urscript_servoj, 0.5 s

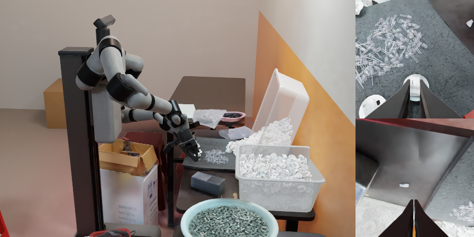R joints -51 57 -78 -116 -81 -23 -60, 398 -169 68, 43 -19 -88, -5 97 -23, 1. L joints 30 15 -30 -135 -13 50 -8, 394 -25 37, 68 -43 -60, -50 -86 5, 11. Camera 471 -1757 830, -9 94 -34, 100 9 0
servoj([-0.8926, 0.9893, -1.3641, -2.0169, -1.4066, -0.3943, -1.0510]) # right
rq_move(251) # right
servoj([0.5233, 0.2586, -0.5193, -2.3634, -0.2333, 0.8783, -0.1425]) # left
rq_move(224) # left

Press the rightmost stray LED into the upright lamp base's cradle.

rq_move(255) # right
servoj([0.5135, 0.2907, -0.5176, -2.3249, -0.1899, 0.8221, -0.1246]) # left
rq_move(181) # left
